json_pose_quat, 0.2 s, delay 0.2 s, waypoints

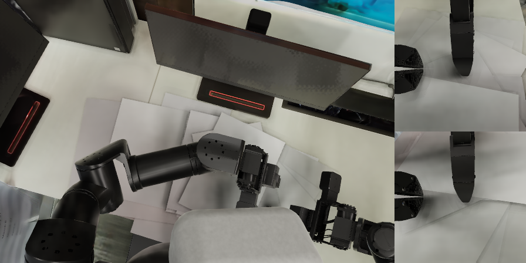R 197 -132 23, 3 58 -81, -4 -81 -58, 0. L 280 -136 25, -1 -38 -92, 5 92 -38, 0. Camera 146 54 1129, 21 5 -98, 22 -98 0
{"right": {"position": [0.197, -0.132, 0.023], "rotation": [0.307, -0.951, 0.026, -0.009], "gripper": 0.000}, "left": {"position": [0.280, -0.136, 0.025], "rotation": [0.001, -0.025, -0.981, 0.194], "gripper": 0.000}}

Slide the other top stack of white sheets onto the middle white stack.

{"right": {"position": [0.197, -0.134, 0.021], "rotation": [0.300, -0.953, 0.026, -0.006]}, "left": {"position": [0.280, -0.136, 0.023], "rotation": [0.004, -0.024, -0.980, 0.197]}}
